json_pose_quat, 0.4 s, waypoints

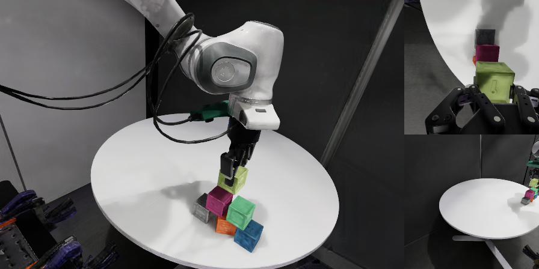R 523 -327 182, -2 -1 -100, 100 0 -2, 49. Camera 105 -494 517, 74 50 -45, 60 -79 11
{"arm": {"position": [0.523, -0.327, 0.182], "rotation": [0.001, -0.707, -0.707, 0.011], "gripper": 0.049}}

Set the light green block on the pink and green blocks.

{"arm": {"position": [0.526, -0.333, 0.177], "rotation": [0.004, -0.701, -0.713, -0.002], "gripper": 0.009}}
